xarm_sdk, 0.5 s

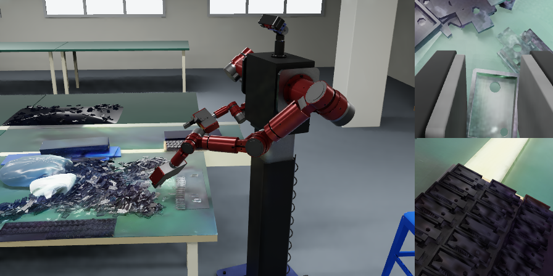R 280 -428 94, 91 2 -41, 14 -95 28, 78. L 571 10 27, 35 -54 -76, -84 -55 0, 18. Camera 953 1674 855, -33 -88 -34, -94 35 0
right.set_servo_cartesian([280.1, -428.0, 94.3, 145.5, -60.4, 39.4])
right.set_gripper_position(845)
left.set_servo_cartesian([570.7, 10.4, 26.9, -179.9, -40.1, -56.9])
left.set_gripper_position(198)

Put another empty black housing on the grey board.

left.set_servo_cartesian([566.1, 19.1, 55.5, -179.9, -40.1, -56.8])
left.set_gripper_position(158)
